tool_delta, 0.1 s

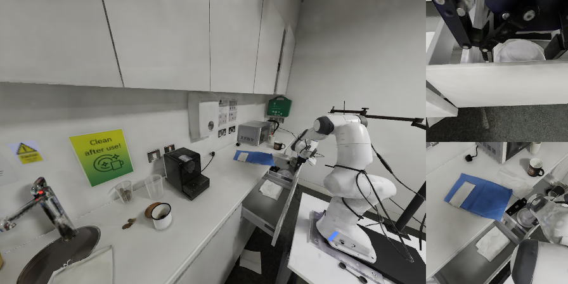R 823 689 1024, -17 98 12, 68 3 73, 76. Camera 605, 0 35 94, 100 0 0

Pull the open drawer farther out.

R467501496497499499499
